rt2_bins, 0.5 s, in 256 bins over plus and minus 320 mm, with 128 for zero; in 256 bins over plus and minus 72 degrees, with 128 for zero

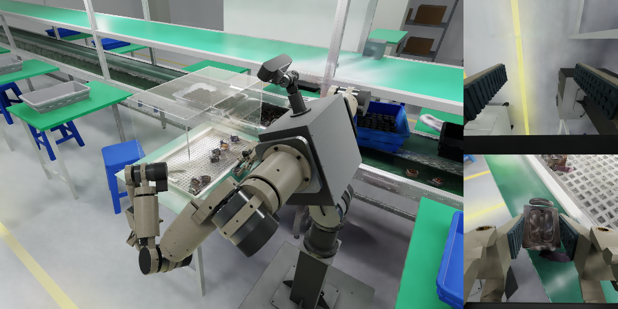R 388 -129 41, 33 63 -71, 88 -47 0, 34. L 371 455 91, -2 1 -100, 1 -100 -1, 75. Camera -255 806 923, 48 -67 -56, -81 -59 0

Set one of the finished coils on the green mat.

0 128 128 123 128 128 128 255 128 128 128 128 128 128 1
